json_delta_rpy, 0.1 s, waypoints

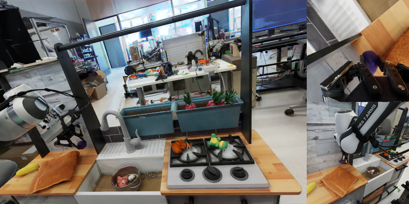R 734 202 72, 28 -18 -94, -75 57 -33, 36. Camera 236 -333 443, 90 25 -37, 18 -96 -21

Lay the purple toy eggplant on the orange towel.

{"arm": {"position": {"x": -47.5, "y": 17.1, "z": 30.3}, "rotation": {"roll": 1.3, "pitch": 3.6, "yaw": 0.2}, "grip": 0.00}}
